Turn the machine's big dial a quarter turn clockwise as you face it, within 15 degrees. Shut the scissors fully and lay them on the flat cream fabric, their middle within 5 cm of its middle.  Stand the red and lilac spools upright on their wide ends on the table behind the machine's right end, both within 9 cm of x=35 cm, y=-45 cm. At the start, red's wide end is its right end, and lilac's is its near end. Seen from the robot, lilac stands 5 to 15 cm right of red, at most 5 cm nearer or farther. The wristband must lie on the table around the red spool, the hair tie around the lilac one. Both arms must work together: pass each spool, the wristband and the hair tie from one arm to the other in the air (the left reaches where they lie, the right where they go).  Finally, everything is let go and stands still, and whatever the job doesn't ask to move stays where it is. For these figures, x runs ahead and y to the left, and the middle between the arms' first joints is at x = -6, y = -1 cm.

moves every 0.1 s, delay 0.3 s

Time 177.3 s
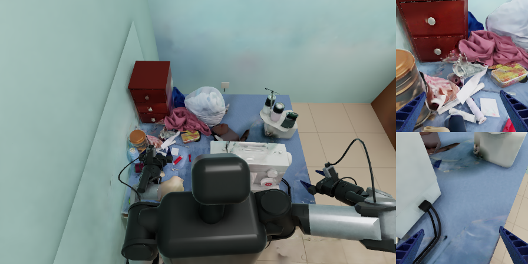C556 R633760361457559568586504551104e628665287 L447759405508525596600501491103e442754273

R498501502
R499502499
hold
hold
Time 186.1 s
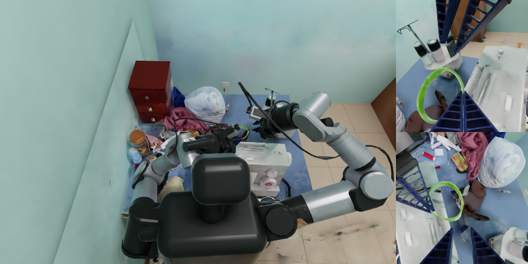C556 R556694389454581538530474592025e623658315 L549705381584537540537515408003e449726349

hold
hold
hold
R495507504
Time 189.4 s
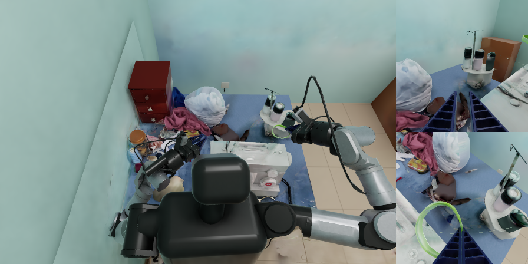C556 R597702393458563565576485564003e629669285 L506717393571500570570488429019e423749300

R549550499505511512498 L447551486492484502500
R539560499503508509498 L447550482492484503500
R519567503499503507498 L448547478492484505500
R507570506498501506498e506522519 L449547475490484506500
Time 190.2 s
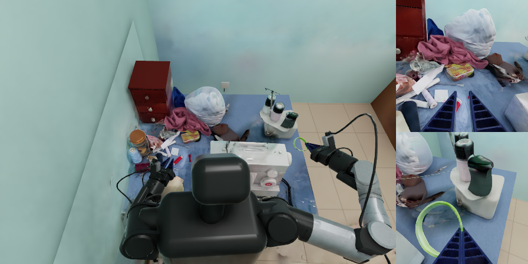C556 R630740395461544581591503542003e630689280 L463754383532518593594484471019e428740253

R475560514487492491498 L456541465488486508500
R475555511485491488498 L461541468489487508500
R481538508488492489498 L474534477491491506500
R486526504491494491498 L484526485493494505500
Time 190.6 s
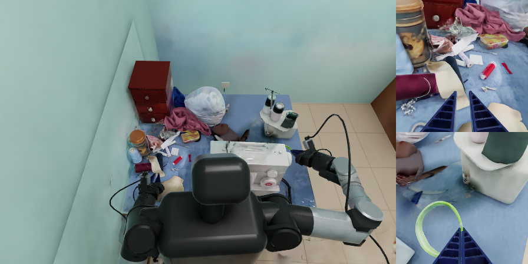C556 R621768401458558570587504549003e632694296 L444771370510535593599492492019e436731240

R494512502495497495498 L493513493497497502500
R497503501 L498506496
L500501498
hold
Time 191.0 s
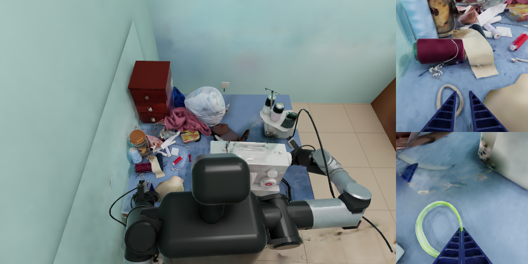C556 R615782403462574555583501556003e631694308 L434783362497545589600500504019e446730237

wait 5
R500509497497505503498 L500508503496502500500
R501518494493511506498 L500515507493504500500
R500520495494509505498 L498514509495504501500
R500516499497504502498 L498512507497503501500
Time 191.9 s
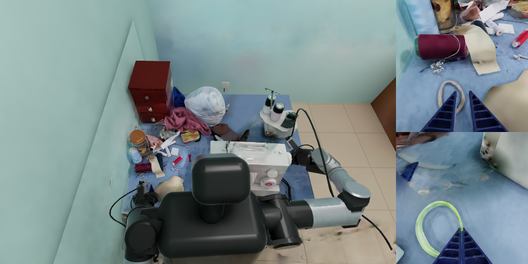C556 R615783403462575555583502556003e631695310 L434784361497547588600499504019e446730237

R500508500499501501518 L499511505
R500502500500500501518 L499509505
R503489496500500500513 L500506503500500500481e490501504
R506479491 L500502502500500500481e490499502
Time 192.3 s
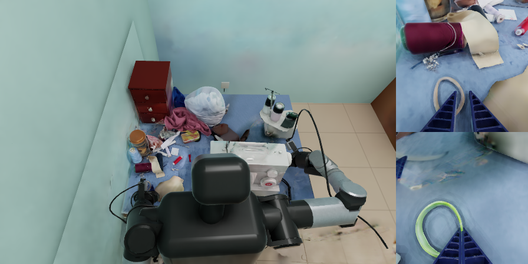C556 R615790401463577553588510547005e630697310 L434790363500552585600500499019e441734240

R508475490 L501500501500500500492
R507478490 L501500501500500500494
R503487494 L501493503501500500494
R500496498 L502486505503500500494
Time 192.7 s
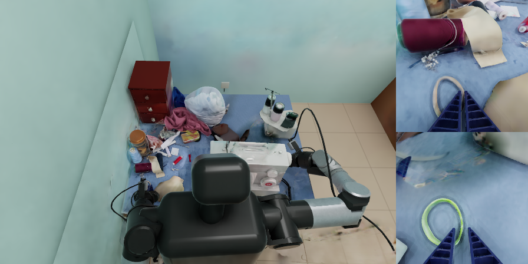C556 R617785399463577552588510547019e631694309 L434792364500553585600500500007e439734242

L502482506504500500494e495497499
L500484505504500500494e494496498
L501491503
L500497500
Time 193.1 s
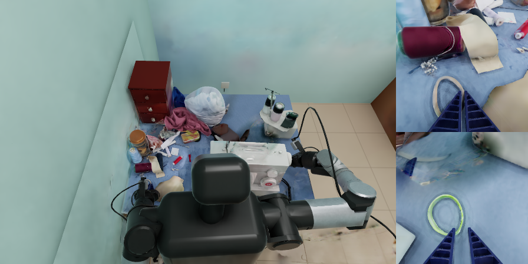C556 R618781396463577552588510547019e632688307 L435788365500551586600500500006e439734241

hold
hold
hold
hold
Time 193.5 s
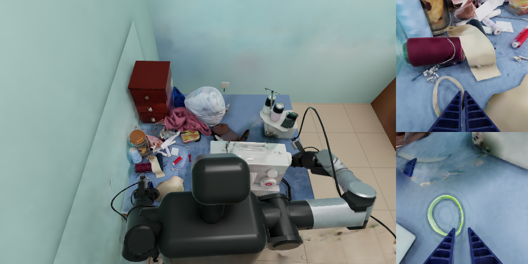C556 R618781397463577553588510547019e632688307 L435785366501548588600500499006e437733241

R501488500502498502500 L509491498502502498494
R501475499504496504500 L518482495505503497494
R504455499507494505500 L533470500510507495494
R503442499509491506500 L544462506512509493494
R502434499510489505500 L549457518514511493494
R500432498509489504500 L550455527515513493494
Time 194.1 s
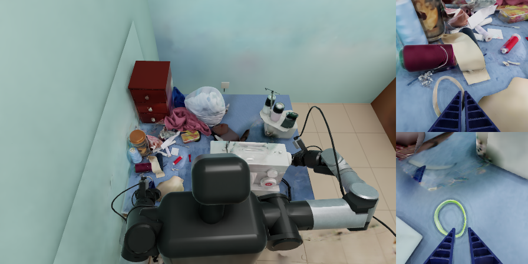C556 R618773396457572554585512552019e632686305 L440780366505543590600497496006e437731239

R496431498508489501500 L550454533515514494494
R493430498508489500500 L549454534514513495494
R485431497507489499500 L549453534513513496494
R479433497507490497500 L548451533512514497494
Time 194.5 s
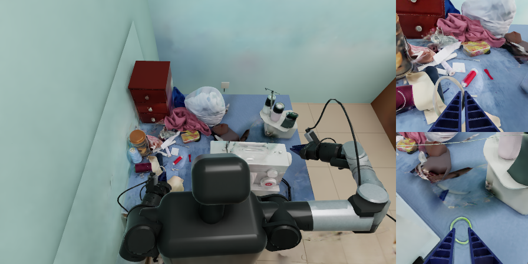C556 R617746396443562555575510566019e632677301 L459763374524524594597490478006e431733243

R464439497506490495500 L548449530510514498494
R454446497505490494500 L548449528509514500494
R444456494504488492500 L549446524509514501494
R440464491503488491500 L549445521508514502494
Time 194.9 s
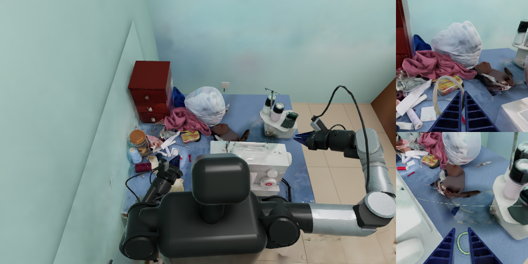C556 R610719394437558552564501577019e631675297 L479744387542507591591491459006e426744262

R434471488503488489500 L552446514505515504494
R434475486503489488500e495482511 L554447509504516506494
R437481486504490487500e494480514 L558453498503517509494
R441487486504491486500 L561461491501518511494
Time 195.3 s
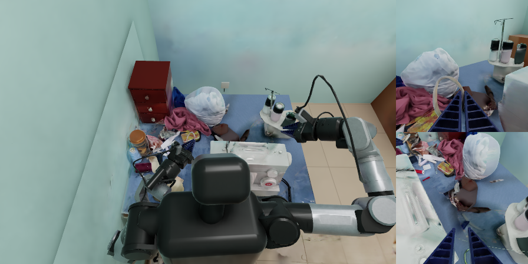C556 R587702392437563545552492585019e631672298 L498724396559500581580498441006e425750289

R457493490504493487500 L564471480500519513495
R471497495505495488500 L565480475499518515495
R487500499503498493500 L562490471498517515495
R494499499 L557495470498516515495
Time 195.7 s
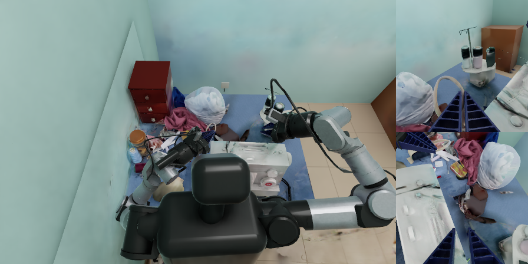C556 R563695386444572540538479590019e629665303 L522708394577509563563508423006e430744322

L542499477498511512495
L529499484499507508495
L514501493499503504495e506486511
L505499498e498492505
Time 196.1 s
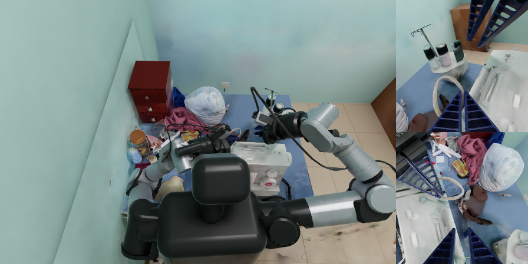C556 R558695385448575541533473591019e627662307 L546705383586528544541515410006e442731344

hold
hold
hold
R494506504500500501500
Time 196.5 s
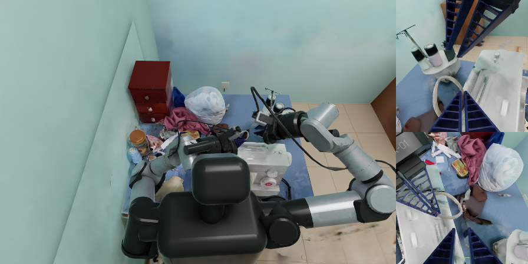C556 R558695385448575541533473590019e627662307 L551705380586533540536516408006e446725349

R488513507
R485520508500500501500
R485520508
R488518506
R491515505
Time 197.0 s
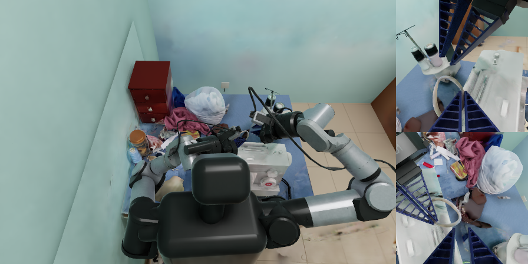C556 R554697388447574542534472590019e626661308 L551705380586533540536516408006e446725349

R496509503499500500481
R499505500499500500481
R501502500499500500492
R501502500500500501493
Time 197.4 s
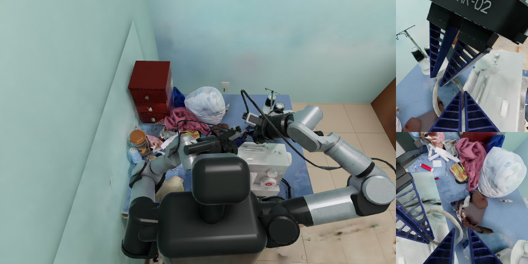C556 R550703390447573542534472590014e625660311 L551705381586533540536516408006e446725349

R501502500500500501493
R501502500500500500493
hold
hold
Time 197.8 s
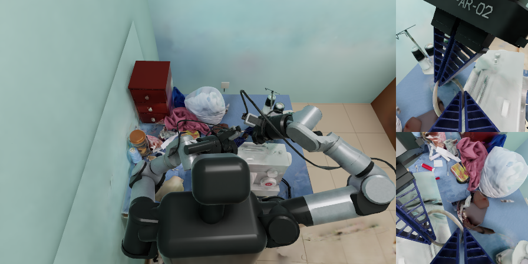C556 R549703390447573542533473590007e625660311 L551705381586533540536516408006e446725349

L500500499500501500515
L500500499500500500515
L489495495500500499511
L477492492
R513498501499503502494 L474493497490498496512e480500496
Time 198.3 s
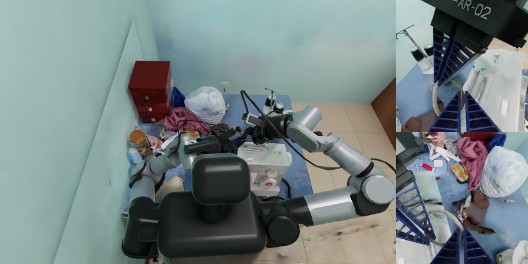C556 R550704390447574542534473590007e626660311 L551705380586533539536516408013e445725349

R526497501499506503494 L478496501481498492512
R548496502499510506494 L475502516471495489507
R561496502499513508494 L472507527463492487500
R571497504499515510494 L467511536460488487500
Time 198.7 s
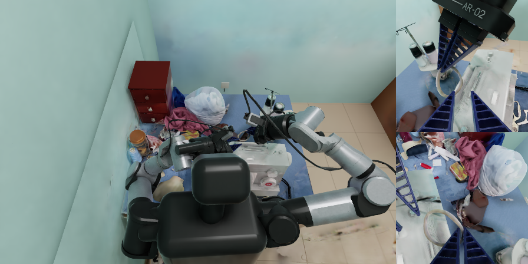C556 R553703391447573543536473589007e626662308 L544702377588533536536506407027e440725348

R573498502500515510494 L464514538460486487500
R575502502502516511494 L463519536461484488500
R574505502503515512494 L463523534462483489500
R572516502502514512494 L464528528462482490500
